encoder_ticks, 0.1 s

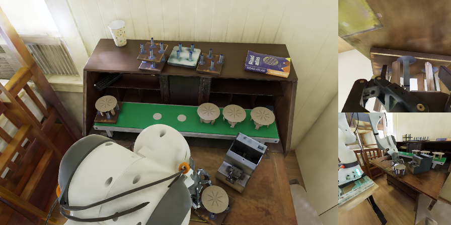R joints -61 17 25 -144 -74 132 153, 279 -338 16, -35 -54 -77, 84 -55 0, 87. Camera -18 -202 947, 64 -1 -77, -6 -100 -4
1353,2243,2338,412,1202,3545,3784,87

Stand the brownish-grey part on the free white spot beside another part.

1351,2235,2339,408,1206,3546,3780,48
